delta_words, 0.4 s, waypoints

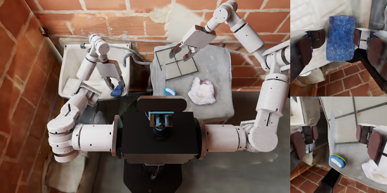R 217 958 810, -41 91 9, 91 40 6, 101. L -222 1164 682, 15 98 -15, 93 -19 -31, 79. Camera 1152, -1 88 47, 100 1 0

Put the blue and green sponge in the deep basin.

R right 0 open 1 L down 4 near 1 ccw 1 open 1
